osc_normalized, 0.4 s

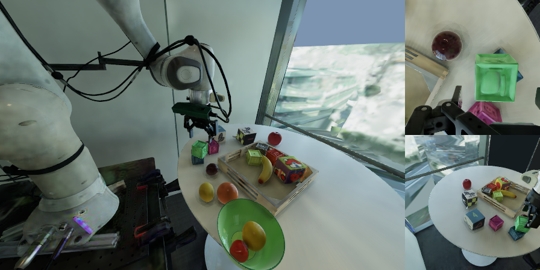R 405 102 128, 0 0 -100, -66 75 0, 88. Camera 226 -364 427, 33 81 -48, 93 -36 2

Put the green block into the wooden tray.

[0.002, -0.002, -0.111, -0.005, 0.000, 0.015, -1.00]
